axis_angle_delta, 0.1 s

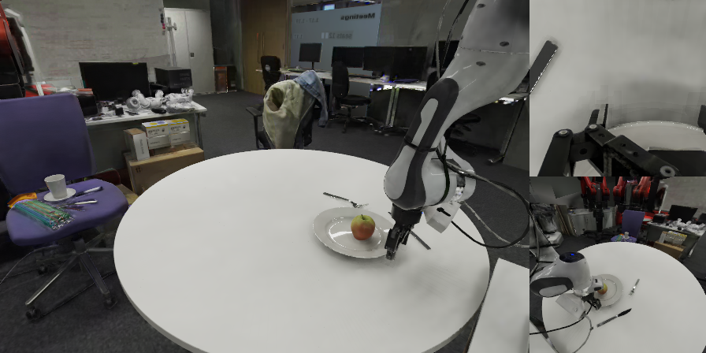R 370 -163 16, 1 0 -100, -2 100 0, 87. Camera 183 556 560, 63 -65 -43, -72 -69 -1

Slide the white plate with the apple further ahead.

position: 4.7 -0.1 -1.2; rotation: 0.22 0.80 -0.56 1.8; gripper: 8.8
